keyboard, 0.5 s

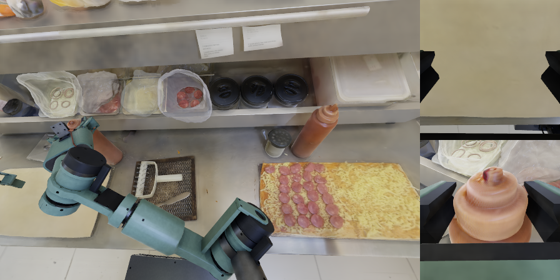R -454 395 314, -54 35 76, 81 0 58, 52. L -722 517 170, -1 100 0, 100 1 -5, 75. Camera 624, -7 85 52, 100 8 0

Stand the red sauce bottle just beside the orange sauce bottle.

R> d1 r5 s2 x41
